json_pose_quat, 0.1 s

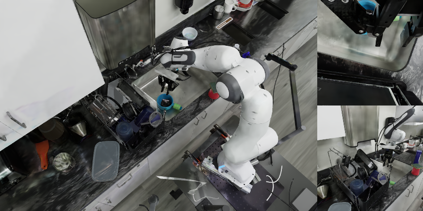R 549 5 294, -18 47 -86, -97 -24 7, 35. Camera 49 510 1491, 34 -31 -89, -67 -74 0
{"arm": {"position": [0.549, 0.005, 0.294], "rotation": [0.130, -0.755, 0.603, 0.225], "gripper": 0.035}}

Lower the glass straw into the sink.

{"arm": {"position": [0.519, 0.035, 0.364], "rotation": [0.128, -0.765, 0.603, 0.183]}}
